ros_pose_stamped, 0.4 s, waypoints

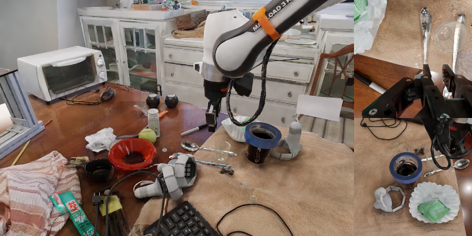R 627 -72 113, 1 -1 -100, -22 98 -1, 24. Camera 385 523 511, 47 -73 -50, -85 -53 -1
pose: {position: {x: 0.6270, y: -0.0719, z: 0.1129}, orientation: {x: -0.109, y: 0.994, z: -0.006, w: 0.002}}
gripper: {position: 0.0240}

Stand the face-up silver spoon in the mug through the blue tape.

pose: {position: {x: 0.6402, y: -0.0735, z: 0.0951}, orientation: {x: -0.116, y: 0.993, z: 0.001, w: 0.000}}
